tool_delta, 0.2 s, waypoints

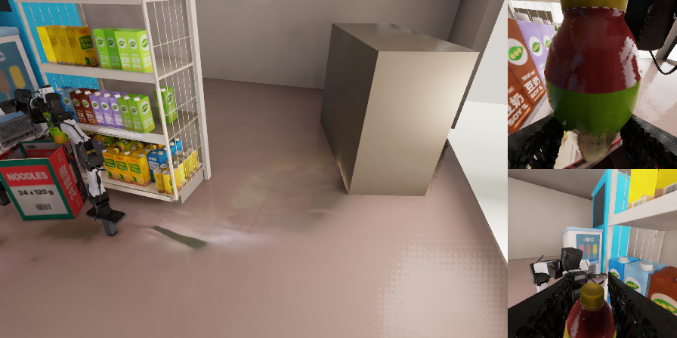R -1077 501 1496, -68 -24 69, 71 1 70, 48. L -1082 616 1498, 92 20 -35, -35 -2 -94, 67. Camera 1074, 0 53 85, 100 0 0

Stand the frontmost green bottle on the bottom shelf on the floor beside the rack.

R467497490502487499501 L528504489500510506460
